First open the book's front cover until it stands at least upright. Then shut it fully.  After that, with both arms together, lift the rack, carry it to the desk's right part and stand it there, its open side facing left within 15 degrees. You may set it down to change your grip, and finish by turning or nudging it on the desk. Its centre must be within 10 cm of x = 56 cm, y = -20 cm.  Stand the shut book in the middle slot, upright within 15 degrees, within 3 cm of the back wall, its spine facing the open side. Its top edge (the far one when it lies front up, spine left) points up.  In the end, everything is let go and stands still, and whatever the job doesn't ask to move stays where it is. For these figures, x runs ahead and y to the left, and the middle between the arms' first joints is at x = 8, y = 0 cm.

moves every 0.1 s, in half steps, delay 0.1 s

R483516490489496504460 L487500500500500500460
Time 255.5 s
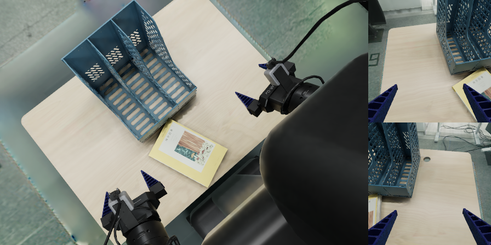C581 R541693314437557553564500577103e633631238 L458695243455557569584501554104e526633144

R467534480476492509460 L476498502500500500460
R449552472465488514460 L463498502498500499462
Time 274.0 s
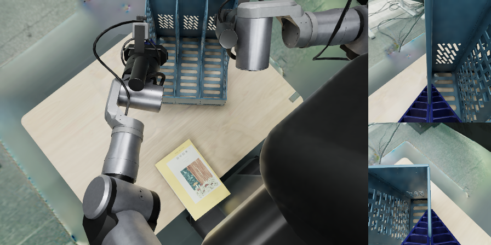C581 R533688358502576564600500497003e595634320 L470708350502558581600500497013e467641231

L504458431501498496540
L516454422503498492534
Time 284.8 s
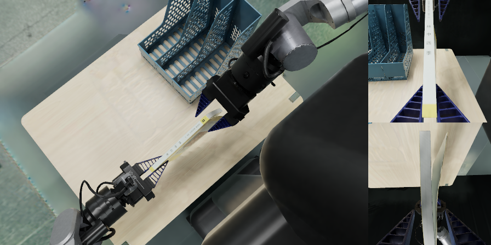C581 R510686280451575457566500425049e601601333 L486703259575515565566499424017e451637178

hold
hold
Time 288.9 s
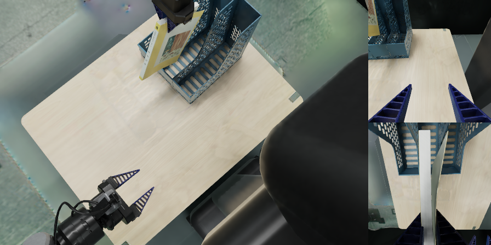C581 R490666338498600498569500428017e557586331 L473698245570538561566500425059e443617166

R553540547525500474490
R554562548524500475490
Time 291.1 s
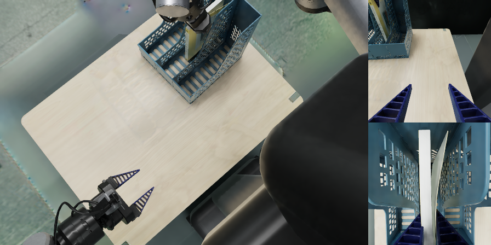C581 R507697354525594524569500428017e550602327 L473698245570538561566500425059e443617166

R500506500
R502508501
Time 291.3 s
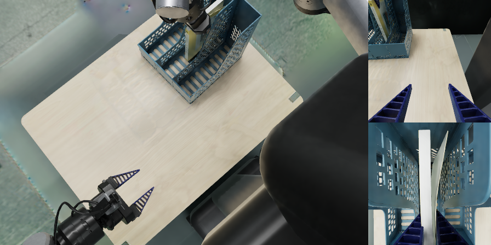C581 R507697354524594524569500428017e550602327 L473698245570538561566500425059e443617166

R500512500
R500500500
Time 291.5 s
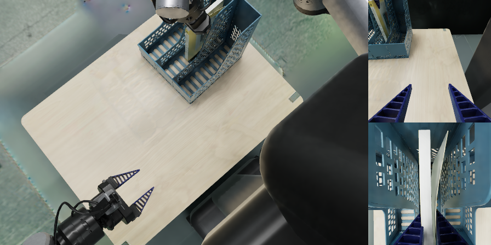C581 R507697355525594524569500428017e550602326 L473698245570538561566500425059e443617166

R500500500
hold
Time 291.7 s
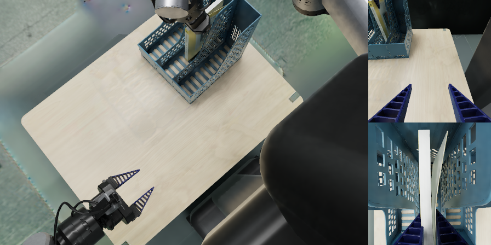C581 R507697355525594524570500428017e549602326 L473698245570538561566500425059e443617166

hold
R500502500500500500519
R500502500500500500519
R500500500500500500516
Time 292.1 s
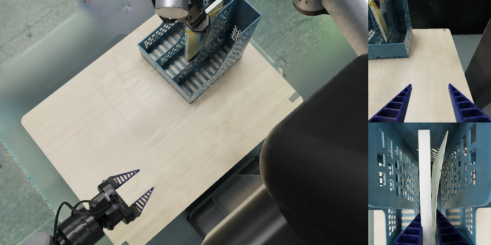C581 R507697355525594524569500428033e549602326 L473698245570538561566500425059e443617166

hold
hold
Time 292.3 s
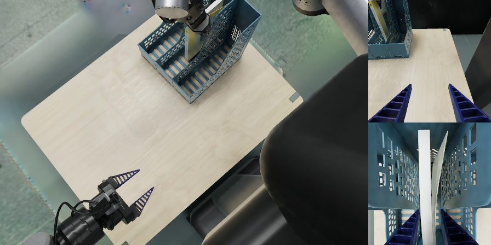C581 R507697355525594524569500428035e549602326 L473698245570538561566500425059e443617166

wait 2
R495476494
R488452486
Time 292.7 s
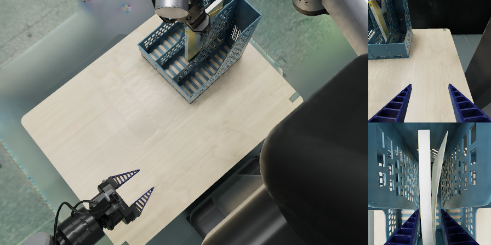C581 R507696354525594524569500428035e550601327 L473698245570538561566500425059e443617166

R478434483
R478430483
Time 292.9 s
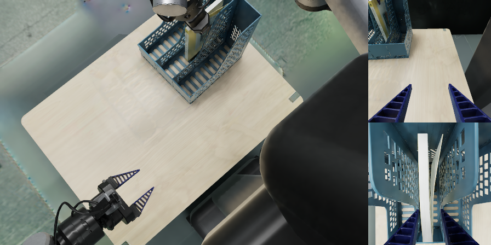C581 R505690352525594524569500428035e549598327 L473698245570538561566500425059e443617166

R479430484
R479432484
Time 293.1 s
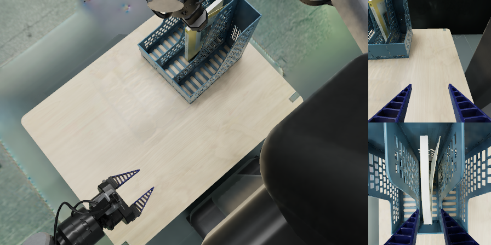C581 R504683351525594524569500428035e549594327 L473698245570538561566500425059e443617166

R482448487
R486464492
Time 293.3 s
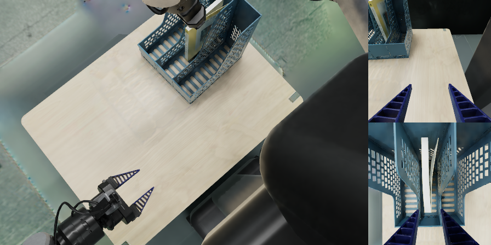C581 R502678349525594524570500428035e548592327 L473698245570538561566500425059e443617166

R495482496
R496492499
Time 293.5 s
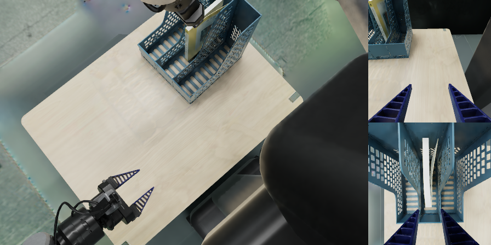C581 R501676349525594524570500428035e548591327 L473698245570538561566500425059e443617166

hold
hold
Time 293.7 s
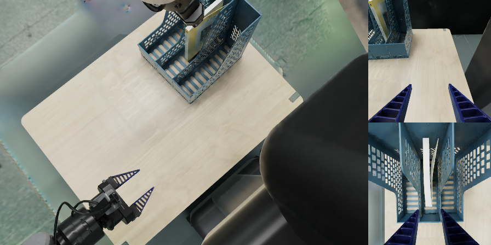C581 R501676349525594524570500428035e548591327 L473698245570538561566500425059e443617166

hold
hold
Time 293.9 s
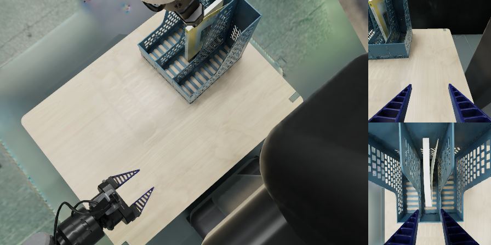C581 R501676349525594524570500428035e548590327 L473698245570538561566500425059e443617166

hold
hold
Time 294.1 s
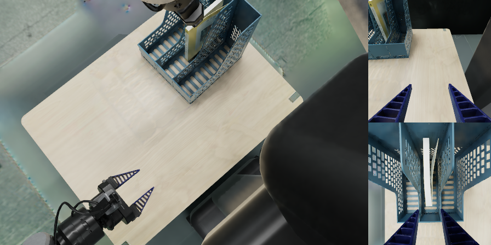C581 R501675349525594524570500428035e548590327 L473698245570538561566500425059e443617166

hold
hold
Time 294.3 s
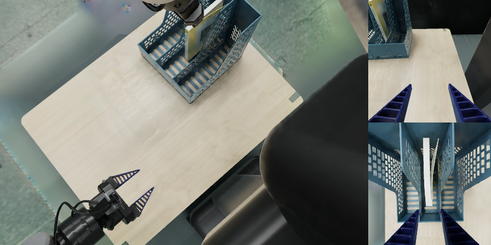C581 R501675349525594524570500428035e548590327 L473698245570538561566500425059e443617166

hold
hold
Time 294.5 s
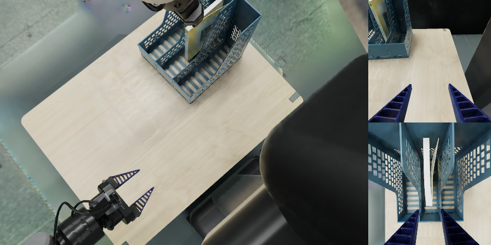C581 R501675349525594524569500428035e548590327 L473698245570538561566500425059e443617166

hold
hold
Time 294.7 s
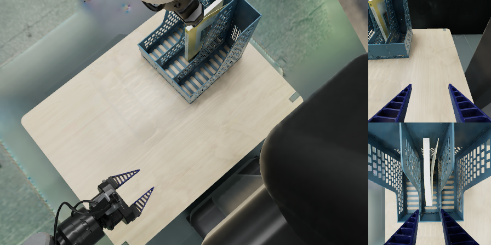C581 R501675349525594524569500428035e548590327 L473698245570538561566500425059e443617166

done
